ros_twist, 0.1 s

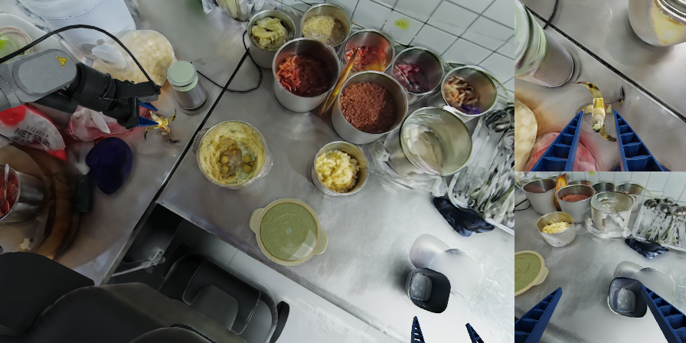R 248 -413 216, 76 30 -57, 38 -92 2, 101. L 368 421 108, 28 -37 -88, -80 -61 0, 38. Camera 223 4 839, 20 11 -97, 49 -87 0

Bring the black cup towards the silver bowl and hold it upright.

right_twist: {linear: {x: 0.000, y: 0.000, z: 0.000}, angular: {x: 0.00, y: 0.00, z: 0.00}}
right_gripper: {position: 0.101}
left_twist: {linear: {x: 0.000, y: 0.000, z: 0.000}, angular: {x: 0.00, y: 0.00, z: 0.00}}
left_gripper: {position: 0.042}
